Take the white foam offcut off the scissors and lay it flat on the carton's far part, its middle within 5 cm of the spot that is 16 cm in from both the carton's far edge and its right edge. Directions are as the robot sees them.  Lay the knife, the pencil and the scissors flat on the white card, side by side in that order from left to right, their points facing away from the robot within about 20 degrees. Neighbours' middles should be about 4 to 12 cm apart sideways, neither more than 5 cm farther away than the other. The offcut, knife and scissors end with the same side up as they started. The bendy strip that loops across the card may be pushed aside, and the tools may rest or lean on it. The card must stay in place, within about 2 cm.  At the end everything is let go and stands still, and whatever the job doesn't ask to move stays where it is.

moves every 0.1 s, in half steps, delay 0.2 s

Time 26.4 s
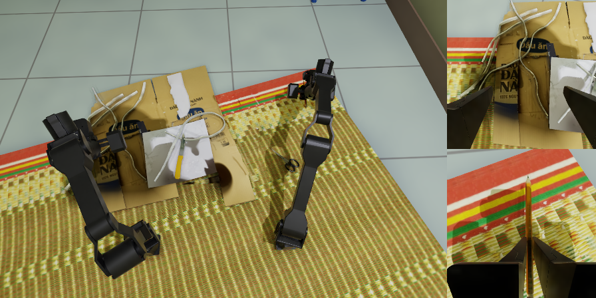C562 R594724434504585553600501491005 L404680348483582555595499532086

hold
hold
hold
hold
hold
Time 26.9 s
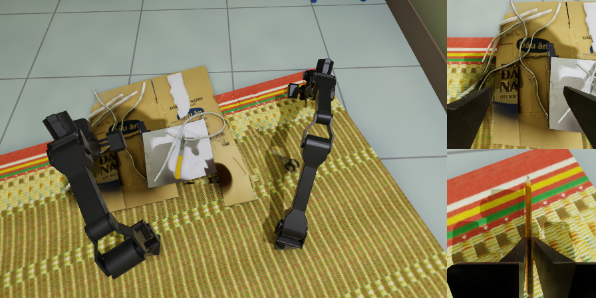C562 R594724434504585553600501491005 L404680348483582555595499532086

hold
hold
hold
hold
hold
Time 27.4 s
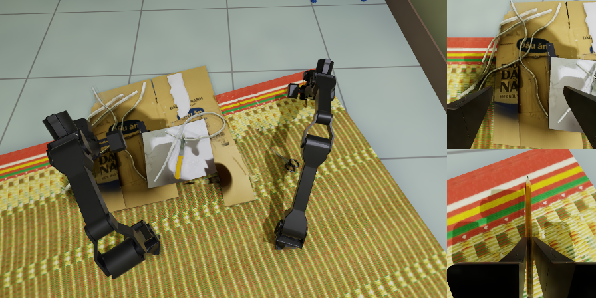C562 R594725434504585553600501491005 L404680348483582555595499532086

hold
hold
hold
hold
hold
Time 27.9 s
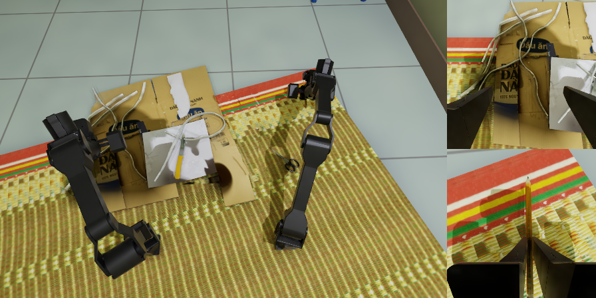C562 R594725434504585553600501491004 L404680348483582555595499532086

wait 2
R495488495
R490476490
R459470469
R432472454498500500496
R404484440496500499496
R387494433494498499496
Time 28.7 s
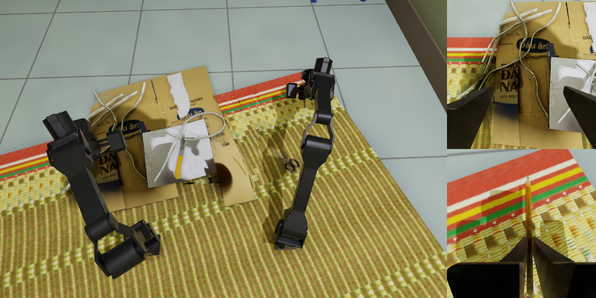C562 R589720430504585552600501491004 L404680348483582555595499532086

R382502426492498498496
R382502426492498498496
R382504426494498501496
R382504428496498501496
R384502428496500501496
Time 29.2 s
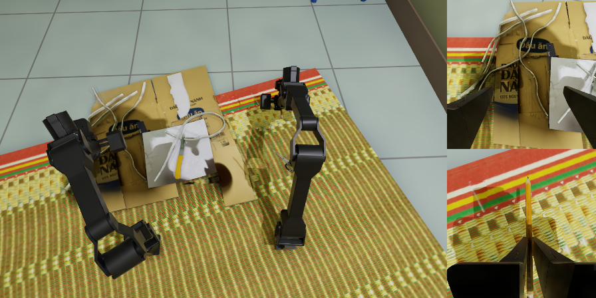C562 R561718413505588548600499493004 L404680348483582555595499532086

R384504428496498501496
R382502426
R382502426496498501496
R384500428
R382502426498498502496
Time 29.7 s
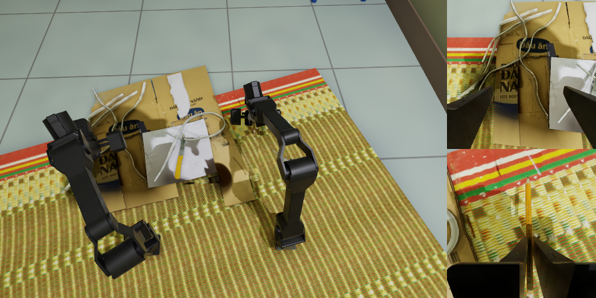C562 R531718395504589545600499495004 L404680348483582555595499532086

R382502426
R382500426500498502496
R386500428502496502496
R391500433501496504496
R402506440
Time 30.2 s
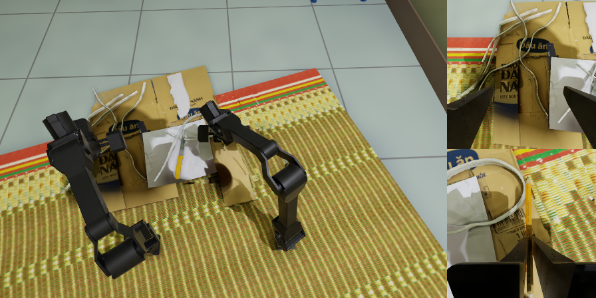C562 R502718376502589545600499497004 L404680348483582555595499532086

R411508446504500503496
R423518454
R433524460502498502496
R453536472
R469546482
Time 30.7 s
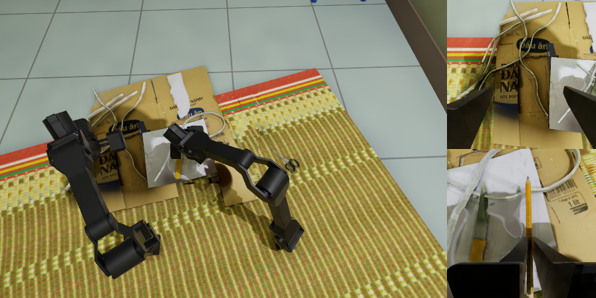C562 R479720362500588547600501498004 L404680348483582555595499532086

R487546495
R496542497
R500528500
R500522500
R500512500
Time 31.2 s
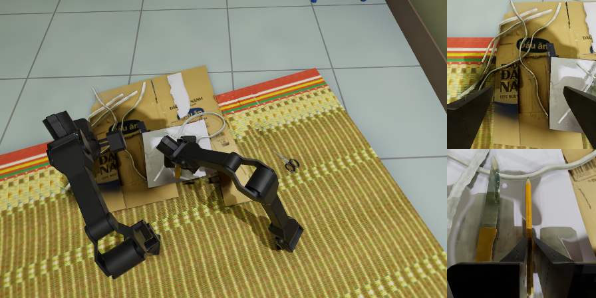C562 R473730360499588547600502499004 L404680348483582555595499532086

R502506498
hold
hold
hold
hold
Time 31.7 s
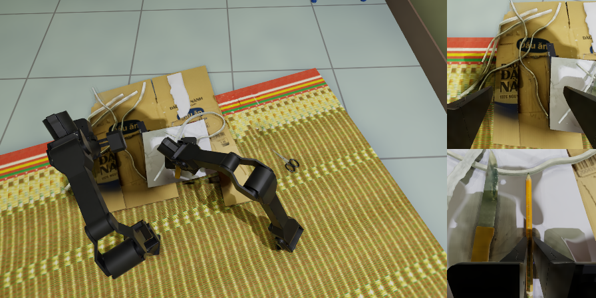C562 R473732360499588547600502499004 L404680348483582555595499532086

R500500498500500500518
R500500500502500500518
R500486500500500500516
R500470500
R522448500498496498500
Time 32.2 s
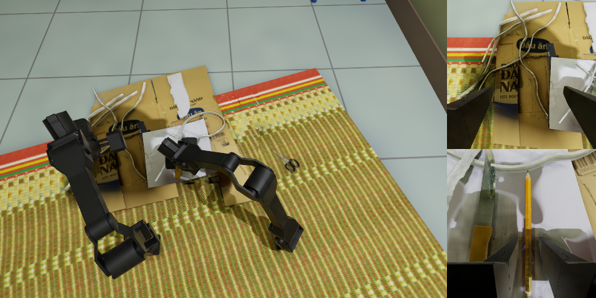C562 R474732359499588547600501499024 L404680348483582555595499532086

R547438499495490495500
R588452499488480489500
R618476499483474484500
R637494499481470484500
R637498499480468486500
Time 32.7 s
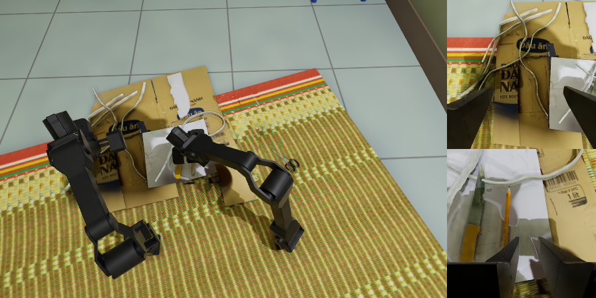C562 R486721360500591541600497508021 L404680348483582555595499532086

R635500498482466490510
R635500500483466493510
R636498501485466495506
R635498498486466497500
R635500500490466500500
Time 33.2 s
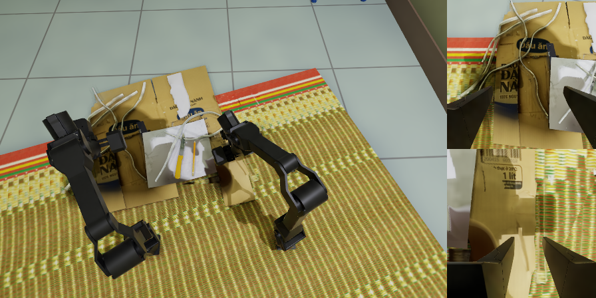C562 R520719360499597526593492536032 L404680348483582555595499532086

R636502501491466502500
R628512501495466503500
R620518502499470504500
R589534502501476504500
R567544503503482505500
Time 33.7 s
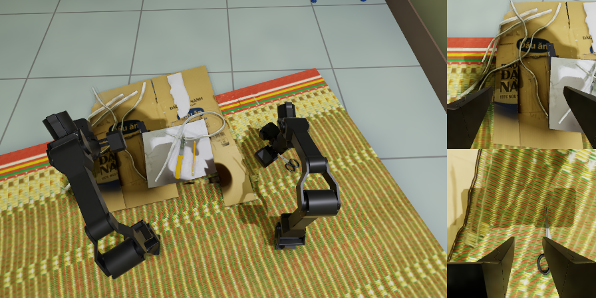C562 R554720360490598516579497562032 L404680348483582555595499532086

R532542502502490502500
R514532501
R500516500
R500506500
hold
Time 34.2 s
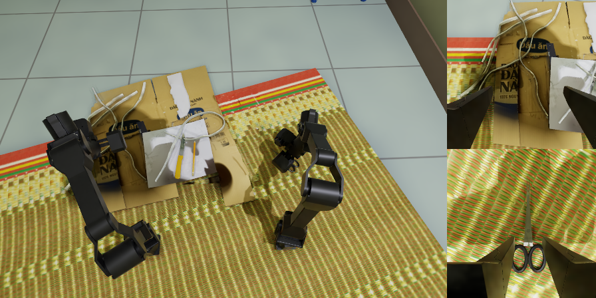C562 R565729360486598516571499570032 L404680348483582555595499532086

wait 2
R502510500
R502520502500504500500
R502528500
R502528500
R502522500
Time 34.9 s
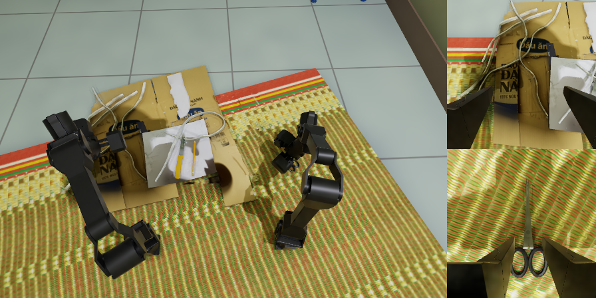C562 R566731360486598516572499569032 L404680348483582555595499532086

R500516498
R500506500
hold
R500502498500500500474
R500502498500500500474
